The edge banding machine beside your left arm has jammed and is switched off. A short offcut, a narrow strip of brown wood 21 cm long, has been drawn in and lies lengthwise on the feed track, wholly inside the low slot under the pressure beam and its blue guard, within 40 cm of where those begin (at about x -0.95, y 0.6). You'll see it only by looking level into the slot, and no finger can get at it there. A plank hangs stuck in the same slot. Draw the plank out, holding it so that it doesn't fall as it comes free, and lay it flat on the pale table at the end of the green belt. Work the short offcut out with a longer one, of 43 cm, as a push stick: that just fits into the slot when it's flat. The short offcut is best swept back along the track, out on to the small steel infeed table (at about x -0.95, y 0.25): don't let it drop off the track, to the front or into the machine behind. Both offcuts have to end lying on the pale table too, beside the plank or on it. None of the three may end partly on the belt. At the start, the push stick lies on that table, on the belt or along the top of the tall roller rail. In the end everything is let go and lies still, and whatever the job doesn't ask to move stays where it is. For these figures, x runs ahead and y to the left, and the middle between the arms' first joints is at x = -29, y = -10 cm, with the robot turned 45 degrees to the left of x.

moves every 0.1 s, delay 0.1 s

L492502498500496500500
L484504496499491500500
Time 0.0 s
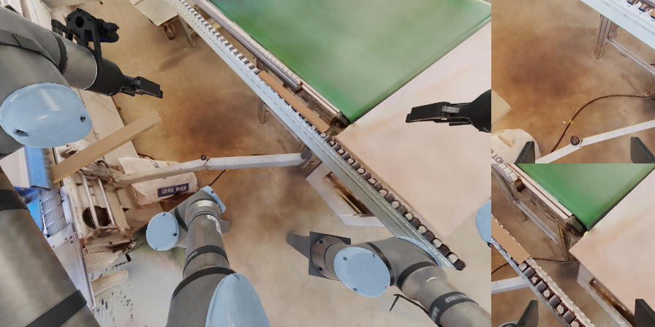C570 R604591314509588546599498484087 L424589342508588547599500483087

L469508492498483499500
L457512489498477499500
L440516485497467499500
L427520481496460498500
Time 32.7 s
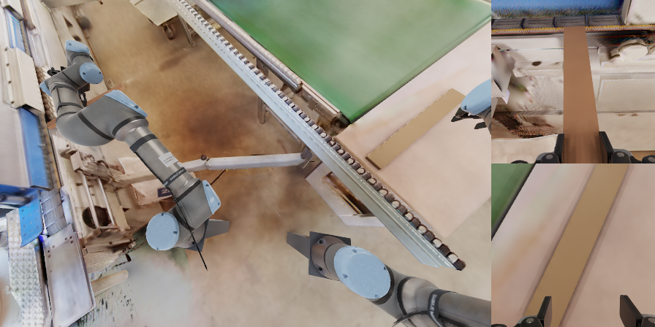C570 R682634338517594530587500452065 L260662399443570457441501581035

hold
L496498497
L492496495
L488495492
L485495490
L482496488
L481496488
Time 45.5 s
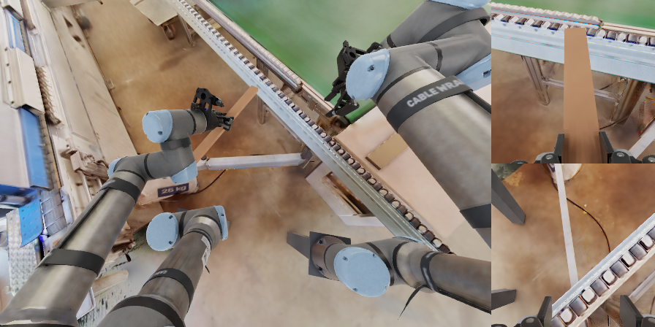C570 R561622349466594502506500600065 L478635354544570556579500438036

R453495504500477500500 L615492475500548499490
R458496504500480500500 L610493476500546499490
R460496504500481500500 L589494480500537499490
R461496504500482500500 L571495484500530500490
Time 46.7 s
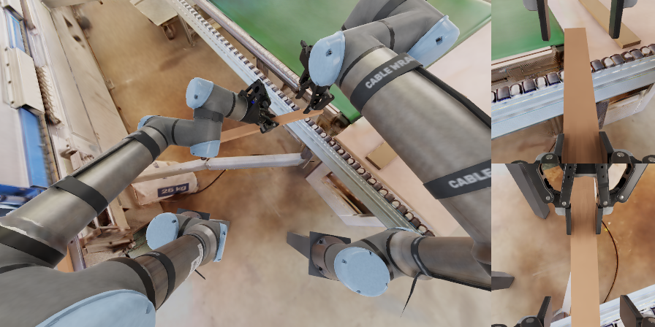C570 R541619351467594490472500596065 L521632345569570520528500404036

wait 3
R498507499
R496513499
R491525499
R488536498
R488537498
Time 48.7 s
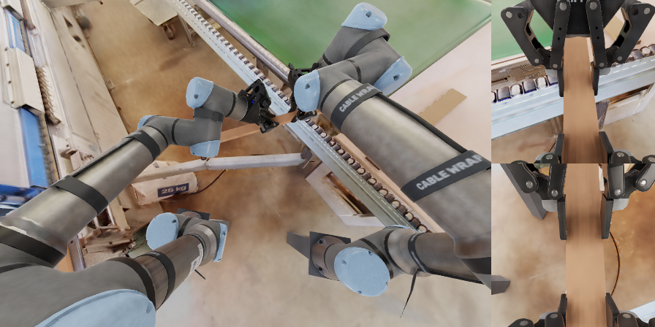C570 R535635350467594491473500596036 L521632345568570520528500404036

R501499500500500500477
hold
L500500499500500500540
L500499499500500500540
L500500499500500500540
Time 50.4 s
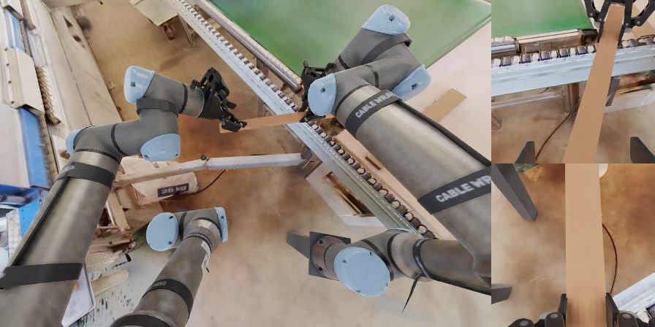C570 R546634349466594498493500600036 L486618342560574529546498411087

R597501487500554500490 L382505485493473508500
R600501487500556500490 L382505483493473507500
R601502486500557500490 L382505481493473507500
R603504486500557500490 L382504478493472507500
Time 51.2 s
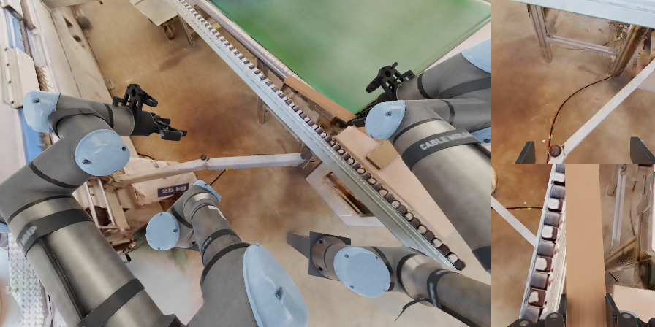C570 R594635344478594526575500566036 L429621333534584542581497441087

R609521484499557501490 L390505453492473505500
R610526484499557500490 L393506446492473504500
R611531484499556500490 L395506442493473504500
R611536483499555500490 L398506436493474503500
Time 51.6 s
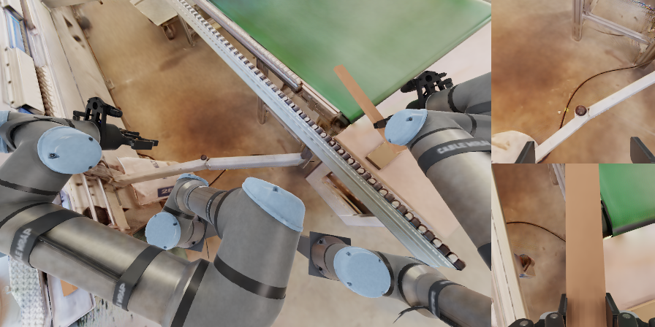C570 R620639342491594533597500525036 L403622322520588543592498461087

R611539483500555500490 L401507431493474502500
R610543483500554500490 L405507426493475502500
R610546483500553500490 L408508421493475501500
R609548483499552500490 L411508418493475501500
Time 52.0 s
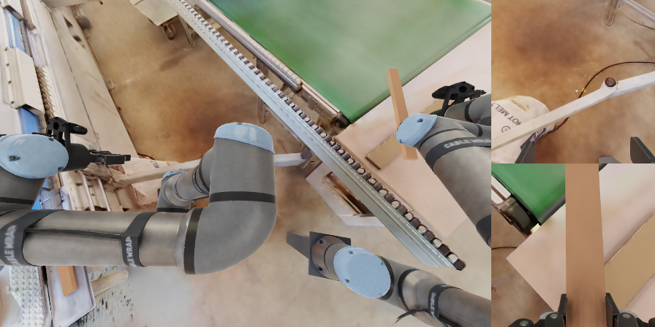C570 R647648338507594533598500479036 L379624306509591541598498482087

R609547484500552500490 L413508415493475501500
R605552484499549500490 L416509412493476501500
R601556484500547500490 L418510410494476500500
R584565487500537500490 L423511407494476500500
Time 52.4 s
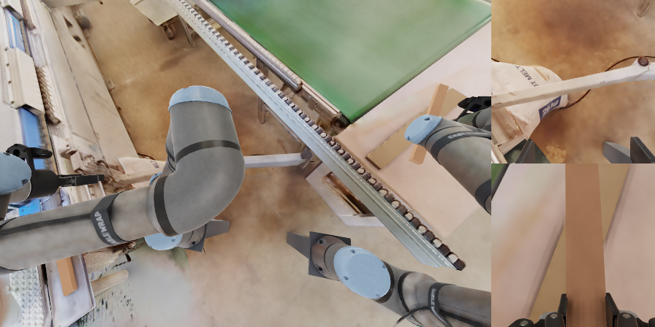C570 R673659335520594527580500440036 L358626287500593537600498503087

R568571489500529500490 L426513404495476500500
R548574491500519500490 L434516399496476500500
R532574493500511501490 L440518396496476501500
R519563495500506501490 L452522392498476501500
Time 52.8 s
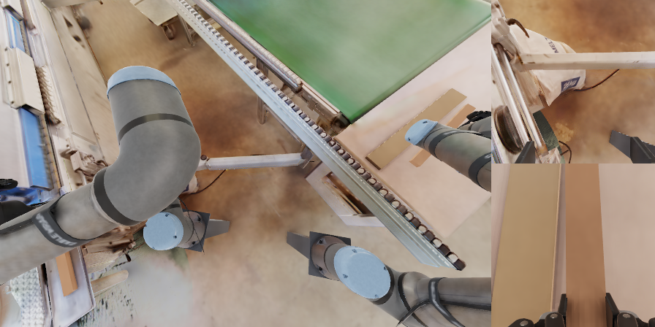C570 R691675333526594521562500421036 L340629264494594532597499523087

R511551497 L461524388499477501500
R505540497 L474527386500478501500
R502532498 L483529384501479501500
R500522498 L490529389502480501500
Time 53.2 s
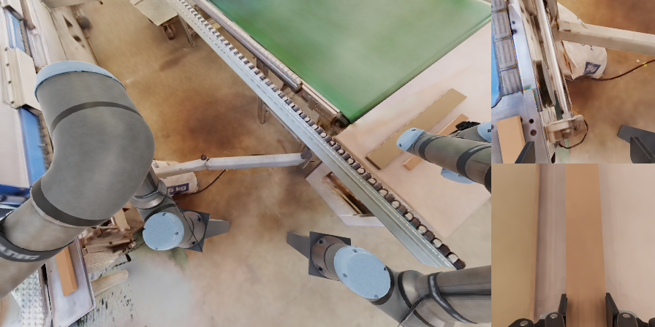C570 R695687332527594520559500419036 L330634238487595529591500541087

R499515498 L494528395502482501500
R499509498499500500521 L497523414502485501500
R499506498499500500521 L498519432501488501500
R499505499499500500521 L499512455501492501500
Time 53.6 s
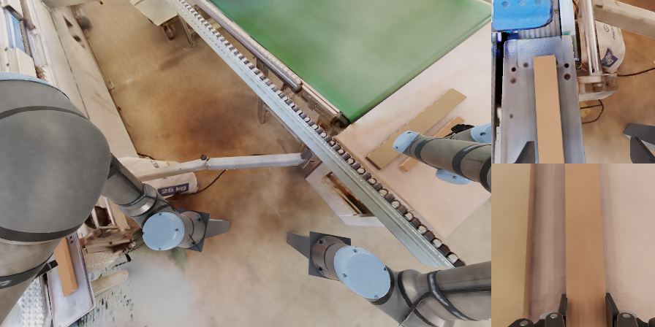C570 R695691332527594520559500419036 L328641214482594528584500555087

R499504499499500500521 L499508472500495501500
R499503499500500500514 L499504484
L500502492
L500501495
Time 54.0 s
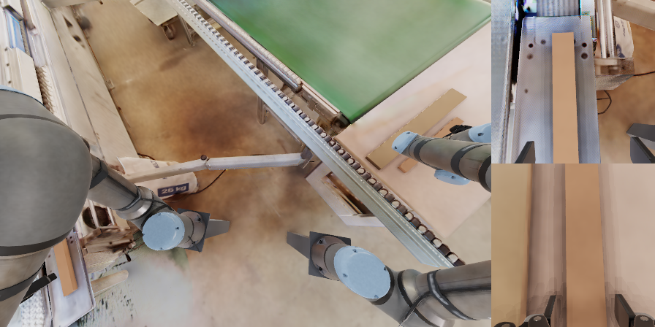C570 R695692332527594519559500419056 L328643205480594528581500559087

L500500497
hold
hold
hold
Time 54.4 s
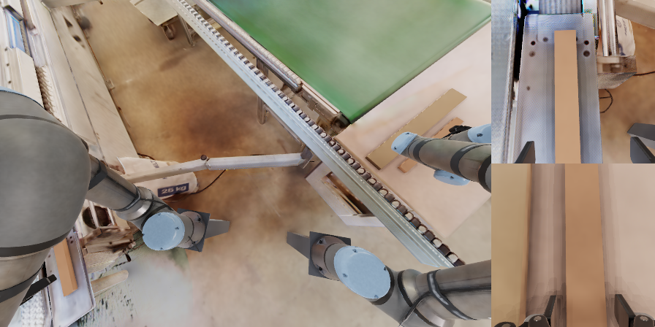C570 R694692331527594519559500419056 L328644204479594528580500559087

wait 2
R500491500 L496508501500501500476
R500483501 L493517502500501500476
R501464499 L486536503500501500476
R502447497 L480553505
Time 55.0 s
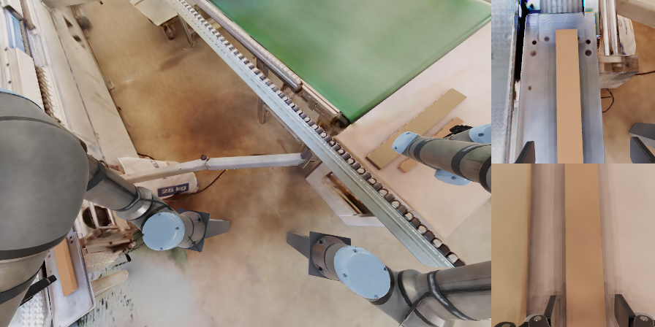C570 R694691331527594519559500419056 L327645204479594527581501559082

R507433483500502500500 L481554507501500499487
R511424469500504500500 L483551508
R517418452500506500531 L488542509
R521415439500508499531 L491535509
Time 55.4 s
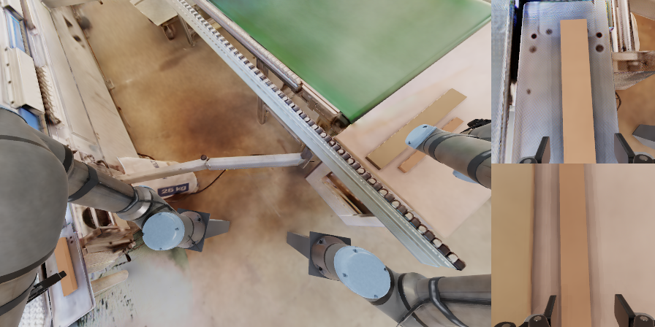C570 R696677328527594519558500418056 L323657205480594528581500559063

R524413430500509499531 L495524507
R526413425500510499530 L497516505
R525417427500510499517 L499509504500500500460
R524422430500509499500 L500505503500500500460
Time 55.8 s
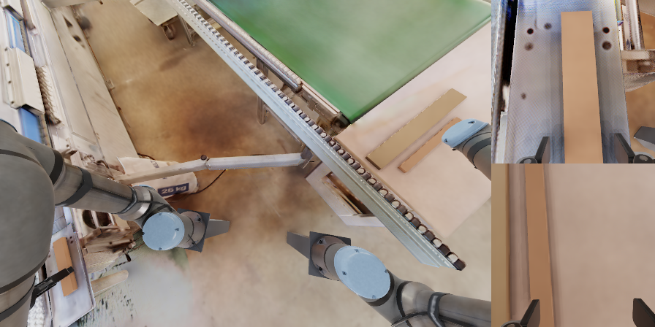C570 R702657312529594517551500414085 L321663206480594528581500559063

R519435443501508499500 L500503502500500500460
R516448454501506499500 L500502502
R510465469500504500500 L500502501500500500461
R506478481 L500501501500500500475
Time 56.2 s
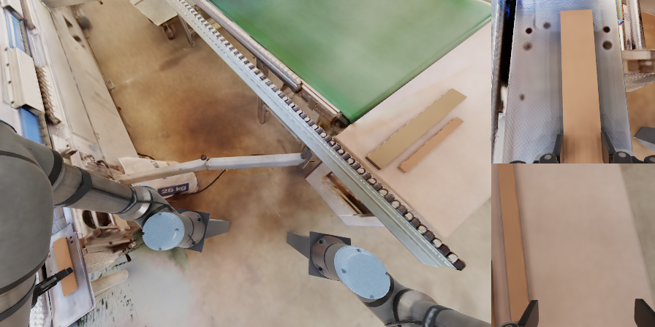C570 R707641298530594515545500411087 L321664207480594528581500559037

R503488490 L501501501500500500478
R502493496 L501501501500500500478
R501496498 L504495504500500500478
R501498500 L506488506
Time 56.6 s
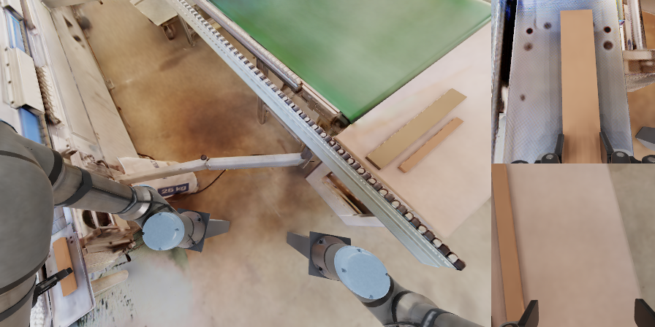C570 R708637294530594514544500410087 L321664207479594527581501559035

L508482509
L509476509
L507480507
L505484504
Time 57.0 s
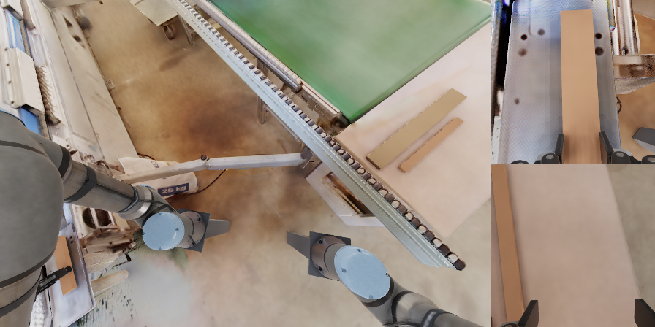C570 R708636294530594514544500410087 L322661209480594528581500559035

L503490502
L502494500
L501496500
L500497499
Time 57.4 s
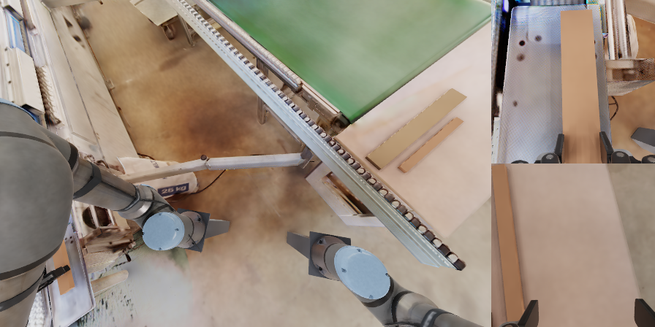C570 R708636294530594515544500410087 L323658210480594528581500559035

L500498499
hold
hold
hold
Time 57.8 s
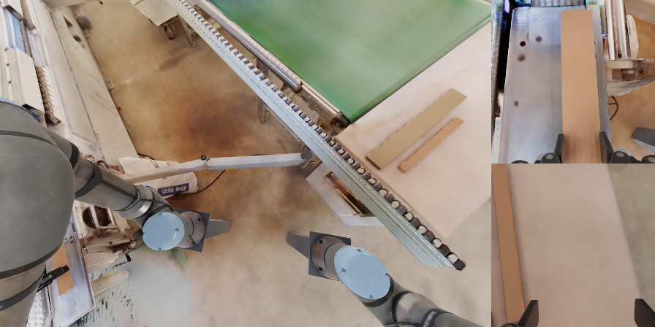C570 R708636295530594515544500410087 L323658210480594528581500559035

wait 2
L503498507500501500490
L506495514500502500490
L516487535500506500490
L525481555501509499490
L535475576501513499490
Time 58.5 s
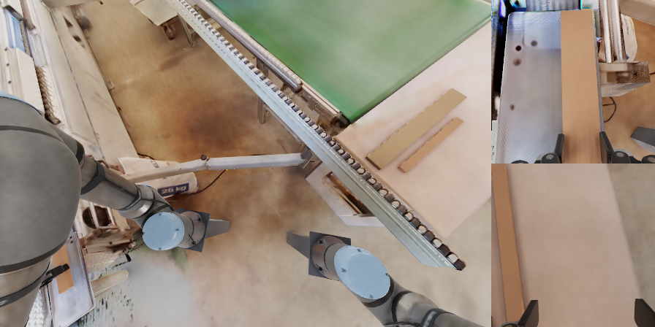C570 R708637294530594514544500410087 L325656213480594528582501557035

L543470591501516500490
L549470602500519500490
L554472607500520500490
L558477610500522500490
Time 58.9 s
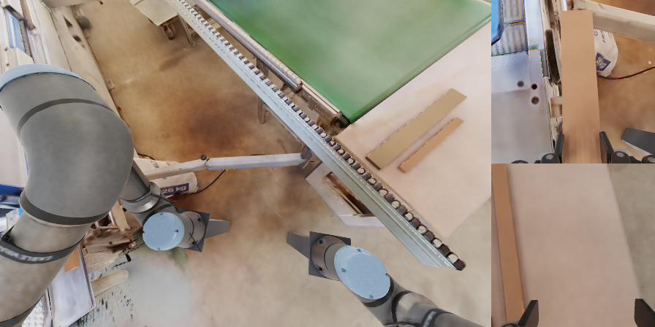C570 R708637294530594514544500410087 L333649233484594530588500547035

L561481611500522500490
L564485611500523500490
L566488611500523500490
L569490609500524499490
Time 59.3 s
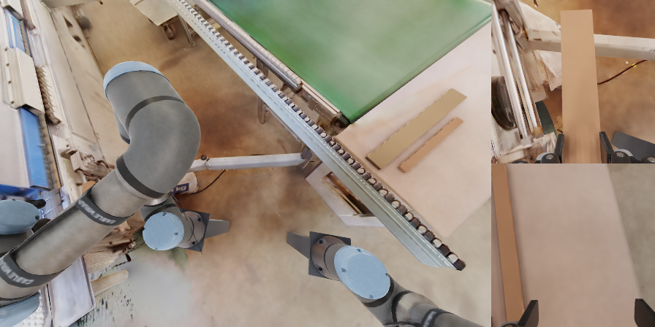C570 R708637294530594514544500410087 L347643260489594532596501530035

L572491607500524499490
L579492602501524499490
L585492597501523500490
L593493588501522500490
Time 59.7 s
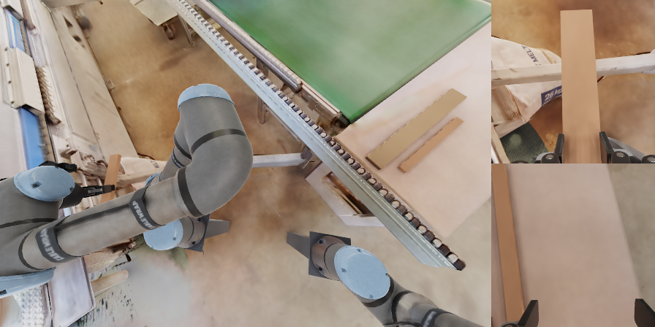C570 R708637294530594514544500410087 L363641286496594534599500510035

L599493581500522500490
L607493572500521500490
L612494564500520500490
L616494555500519500490
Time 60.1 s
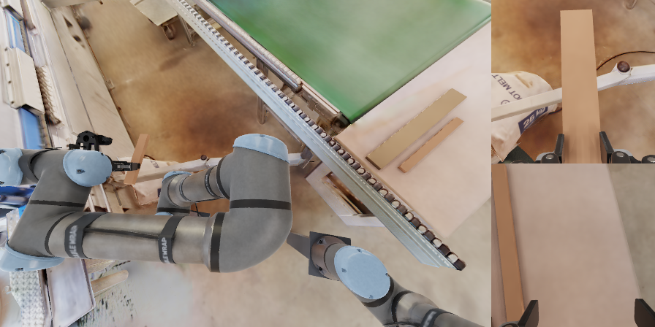C570 R708637294530594514544500410087 L386639307503594534600500492035

L619494549500518500490
L622494541500517499490
L624495536500516499490
L626496531500516499490
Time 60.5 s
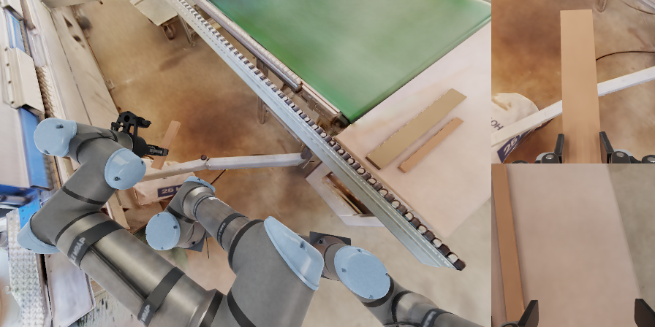C570 R708636294530594514544500410087 L417637321508594533597500475035

L627496527500515499490
L628496524500515500490
L629495522501514500490
L629495521501514500490
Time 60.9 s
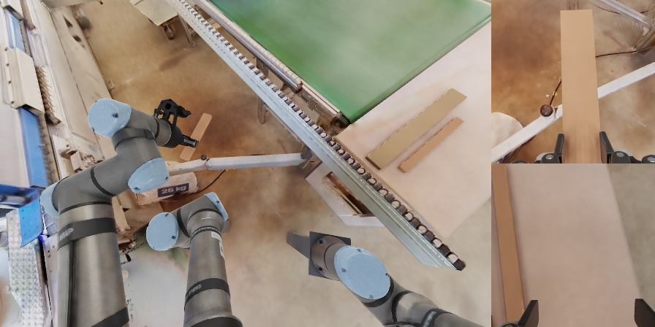C570 R708636294530594514544500410087 L443636327512594531593500464035

L630495520501514500490
L630496520501514500490
L630496520500514500490
L630496520500514500490
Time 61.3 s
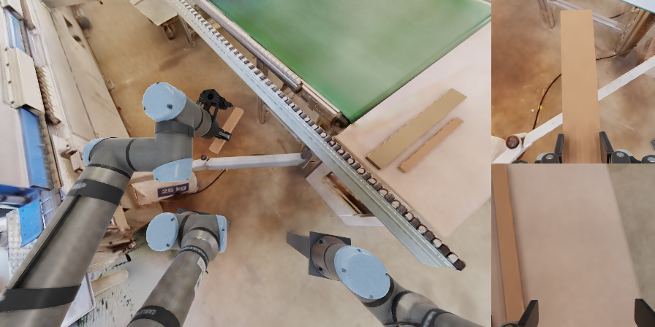C570 R708636294530594514544500410087 L473635333516594530588500453035

L630497520500514500490
L630497520500514499490
L630497520500514499490
L630497520500514499490
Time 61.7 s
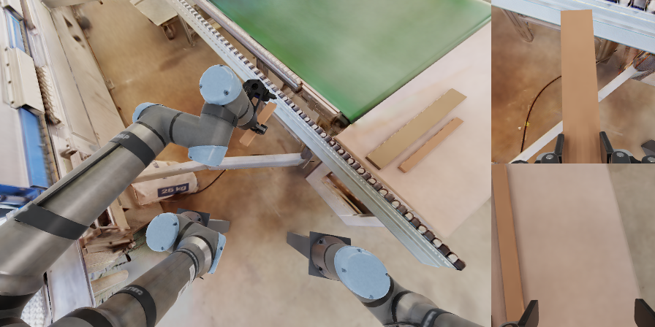C570 R708636294530594514544500410087 L503633339519594528582500443035

L629498520500514500490
L629500520500514500490
L629502519500514500490
L629506519500513500490
